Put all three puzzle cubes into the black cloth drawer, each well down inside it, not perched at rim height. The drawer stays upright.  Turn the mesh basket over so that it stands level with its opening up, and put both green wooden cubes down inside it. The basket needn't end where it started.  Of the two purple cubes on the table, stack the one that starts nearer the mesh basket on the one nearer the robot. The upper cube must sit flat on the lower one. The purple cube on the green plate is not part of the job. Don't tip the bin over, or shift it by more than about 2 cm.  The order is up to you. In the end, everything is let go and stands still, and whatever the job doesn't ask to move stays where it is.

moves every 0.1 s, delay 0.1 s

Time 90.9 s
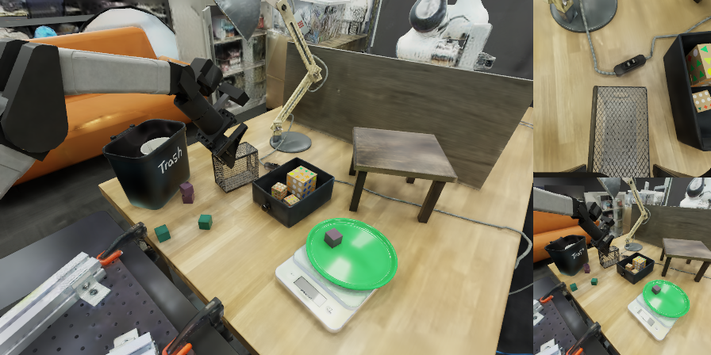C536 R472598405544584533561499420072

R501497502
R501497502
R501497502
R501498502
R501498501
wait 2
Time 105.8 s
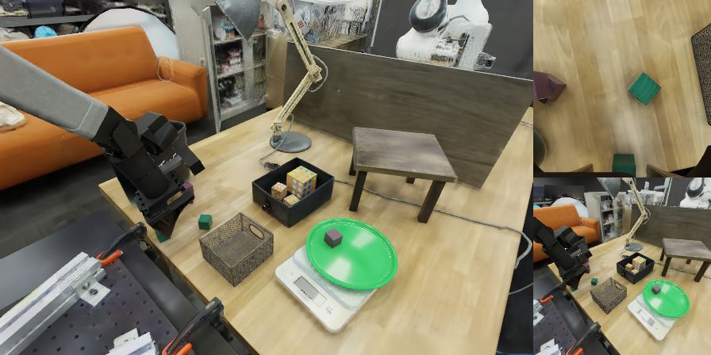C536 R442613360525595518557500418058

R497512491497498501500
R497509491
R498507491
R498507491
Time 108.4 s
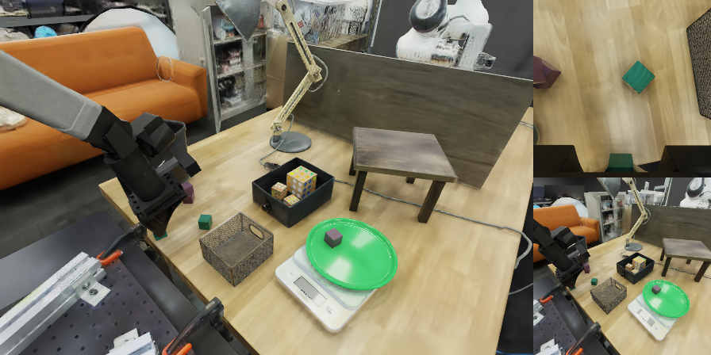C536 R442608355525595517558499419022

R547448506508498496490
R542457506506496496490
R541463505505495497490
R542468503504495498490
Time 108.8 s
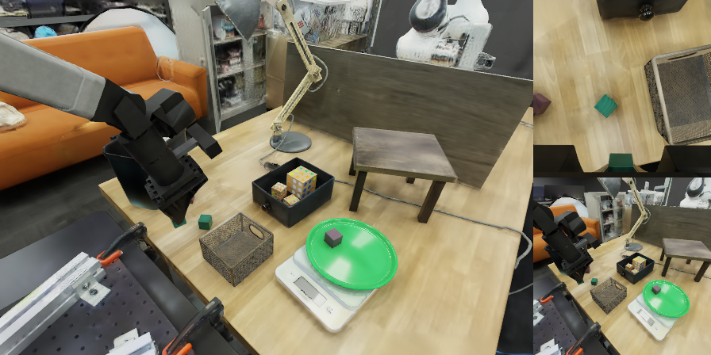C536 R458597353528594519558500418022

R542473502504495498490
R543478500503495498490
R542481499503495498490
R545481500503495498490
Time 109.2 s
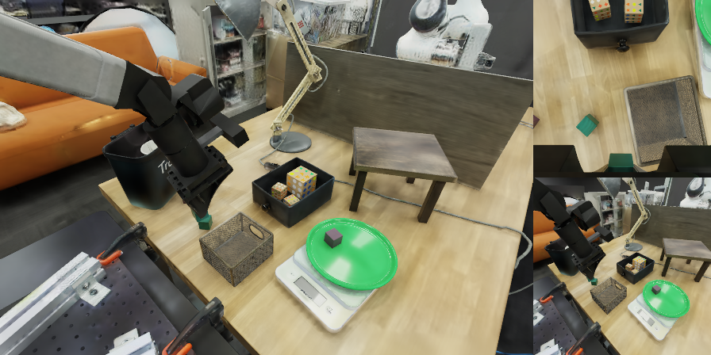C536 R471593350528594520559499419022

R532483502503495498490
R532494503504495497490
R533504502504495497490
R538511503504496497490
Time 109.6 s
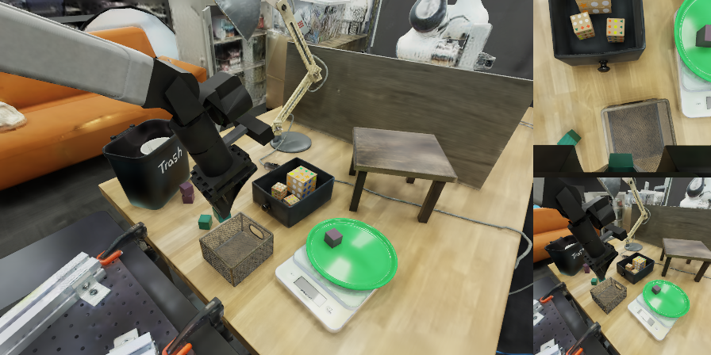C536 R481595349529593521561499421022

R530505502503497498490
R520510502503497499490
R513514505503496499490
R510520505503497500490
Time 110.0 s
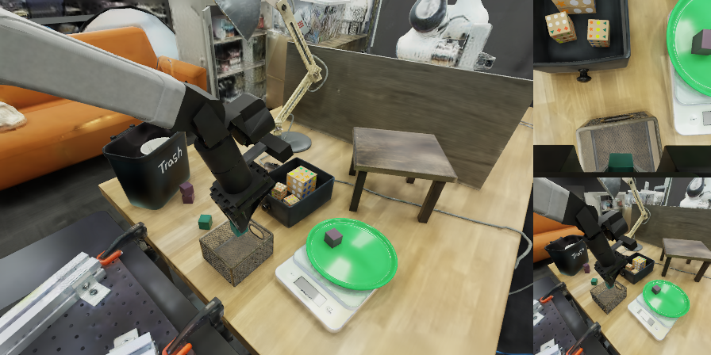C536 R487601348529593522562499422022

R504520501501497502490
R501520499500498503490
R500518499500499503490
R499517501
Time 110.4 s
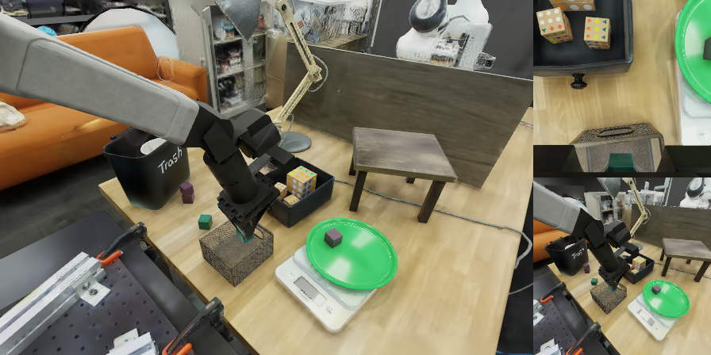C536 R488607348528594522564499423022

R498513500
R498510500501499502490
R499509501
R500510502500499502490
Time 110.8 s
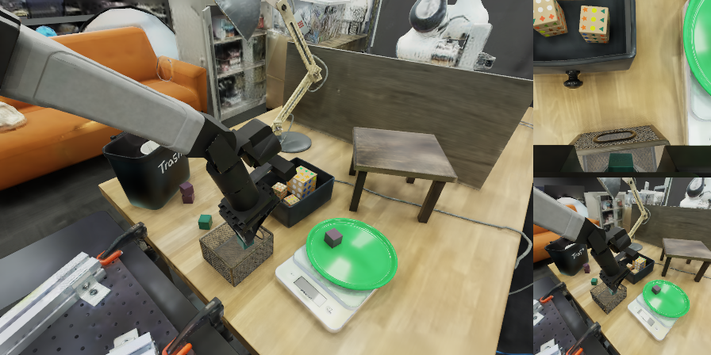C536 R488611348527594522564499423022

R499508501
R500506502
R502502504
R503501505
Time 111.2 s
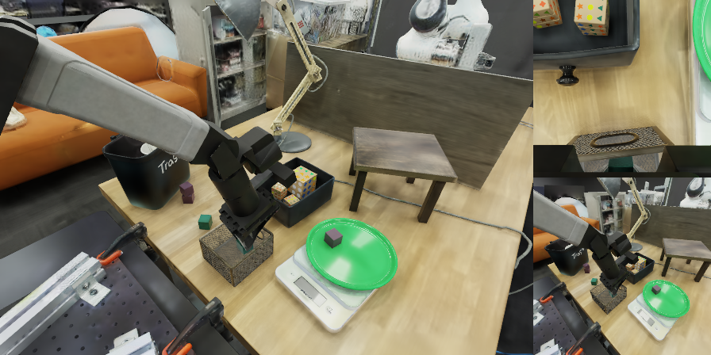C536 R487614348525595520564500423022

R503501505
R503500505
R503497505
R503497505
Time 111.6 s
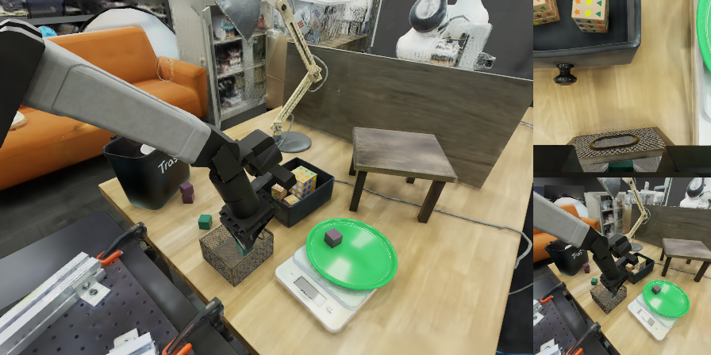C536 R487615348525595520564500423022

R503497504
R503497504
R503497504
R503497504
R503497504
R503497504
R503497503
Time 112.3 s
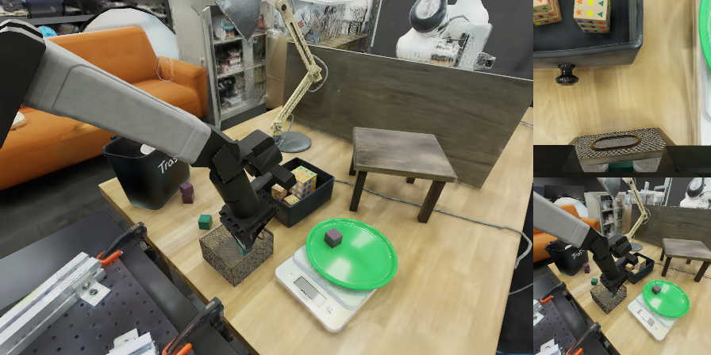C536 R487615348524595521564501423022

R503497502
R502498501
R501499501
hold
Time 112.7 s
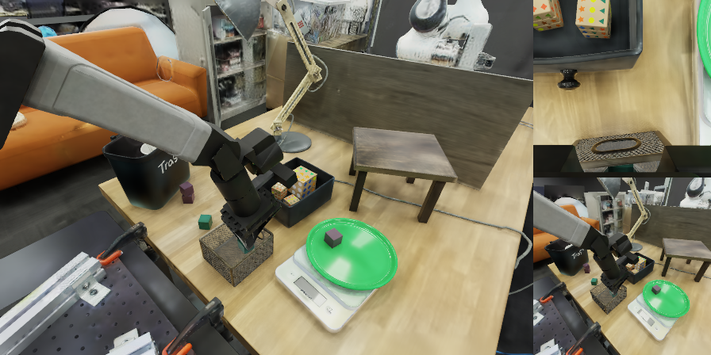C536 R488614349525594522564501423022

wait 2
R500500500499500500516
R500500500499500500516
R500500499499500500515
R499501498
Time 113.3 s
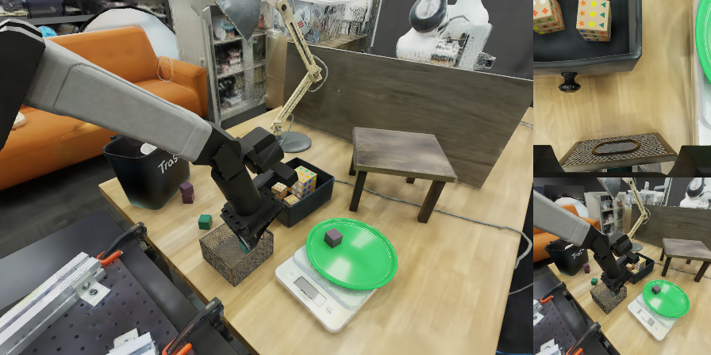C536 R488614349526594522564501423038

R499501498
R499501498
R499501498
hold
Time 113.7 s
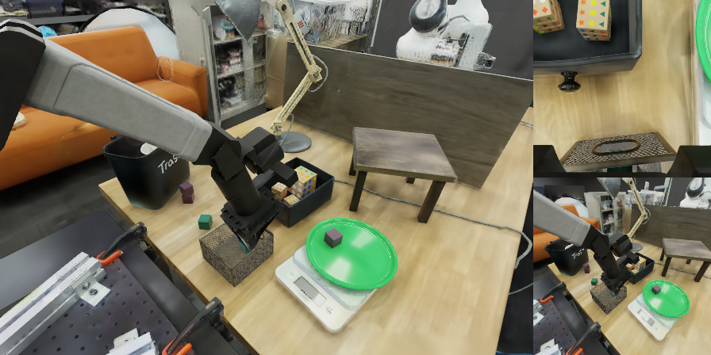C536 R488614349525594522564501423037

R499481498501500498500
R498463498502500497500
R495447494503503496500
R496432493505506494500
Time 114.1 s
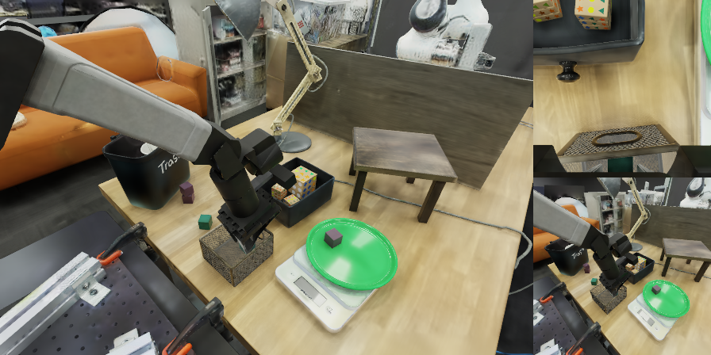C536 R485612347521596519564501423037

R492432487504514495500
R485443480503521498500
R474463488501525502500
R465477498501525504500
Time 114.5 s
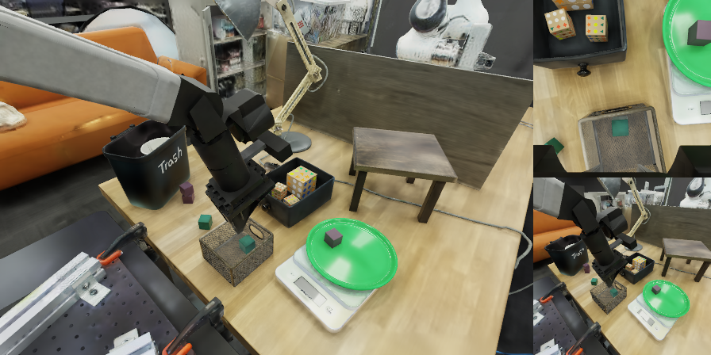C536 R481594344526595517551502414037

R468487503501521504500
R469494517501521504520
R472499526501523505520
R480499523501520503509
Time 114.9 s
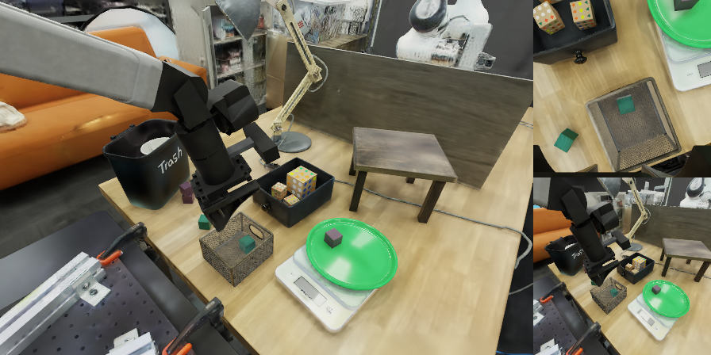C536 R472593347522597511537502407059

R485500530502522502500
R484503532501525503500
R487503526501521503500
R486504527501521503500
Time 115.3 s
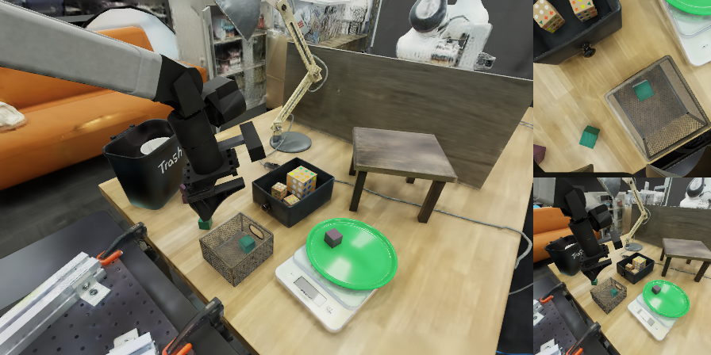C536 R466595356519598506517503402057

R488503525501522503500
R489504525502521502500
R491508521502517501500
R494510515501514501500
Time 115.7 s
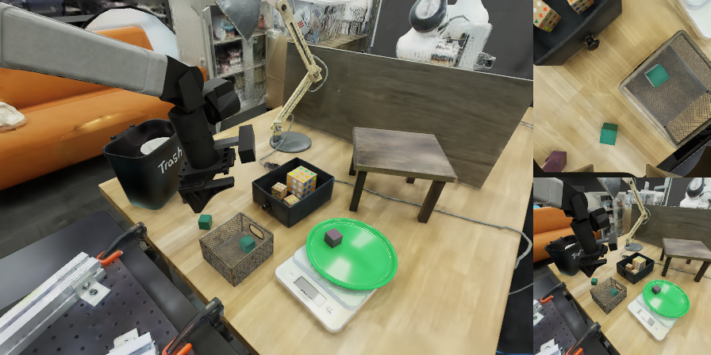C536 R463597363516599504501503400057

R497511510501511501500
R498510508501509500500
R498508508501507500500
R497508509501506500500
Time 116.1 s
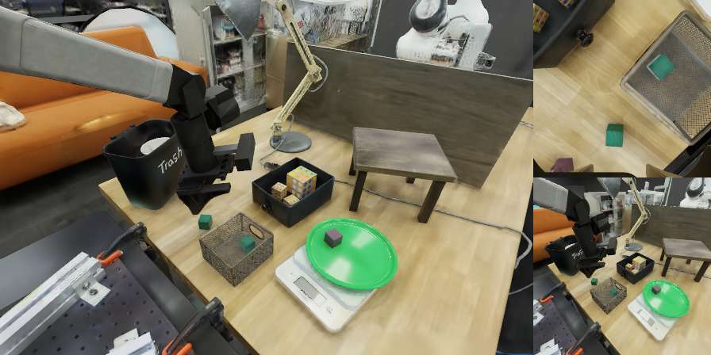C536 R463600364515599502494503400057

R497509508501505500500
R498508509501505500500
R498505508502504499500
R498503507501503499500
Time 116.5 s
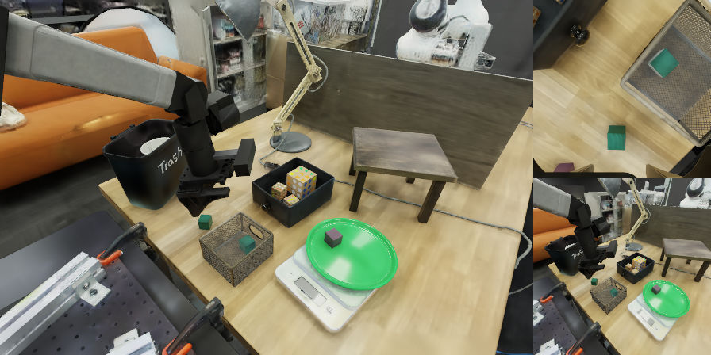C536 R462602365514599501490503400057

R498501506501503499500
R498501504
R498500504
R498500504
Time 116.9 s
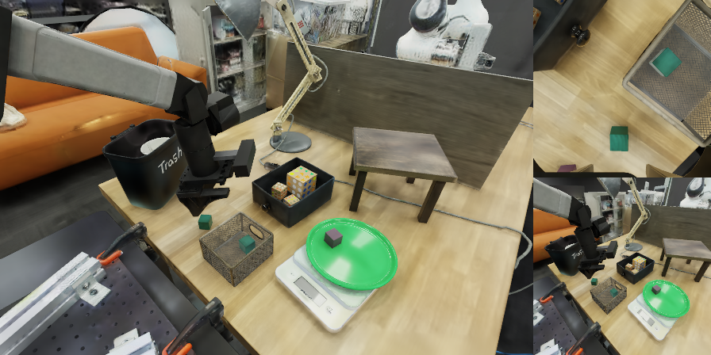C536 R462603366514599502489503401057

R499500503
R500500502
hold
hold
